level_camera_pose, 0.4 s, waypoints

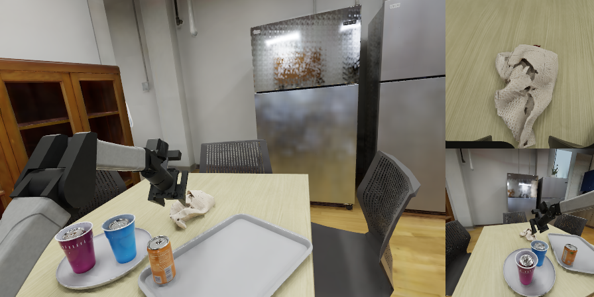R -208 354 737, 13 69 71, 98 0 -18, 74. Camera 453, -3 23 97, 99 11 0
R448589434513569571598500482074

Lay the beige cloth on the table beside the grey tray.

R447564426513568572598500483074
